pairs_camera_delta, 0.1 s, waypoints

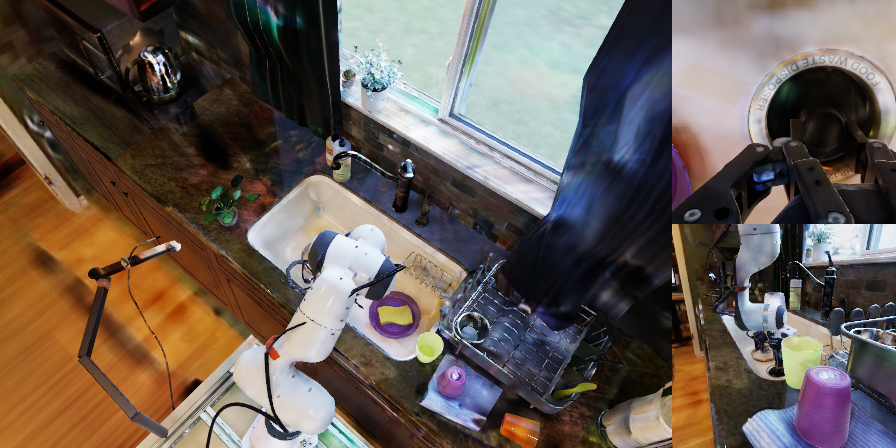R 69 222 1809, 4 51 86, -60 -67 43, 33. Camera 1429, 0 -54 -84

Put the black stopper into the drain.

position x=+1 y=+10 z=+24 rotation rx=+0.2 ry=+0.0 rz=+0.0 grip=-33
